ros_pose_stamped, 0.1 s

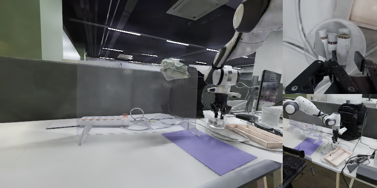R 551 -498 77, -1 0 -100, -99 12 1, 40. Camera 50 316 290, 91 -40 -10, -40 -92 5
pose: {position: {x: 0.5506, y: -0.4982, z: 0.0769}, orientation: {x: 0.664, y: -0.748, z: -0.002, w: 0.003}}
gripper: {position: 0.0401}

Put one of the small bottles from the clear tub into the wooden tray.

pose: {position: {x: 0.5525, y: -0.4997, z: 0.0670}, orientation: {x: 0.664, y: -0.748, z: 0.001, w: 0.003}}
gripper: {position: 0.0399}
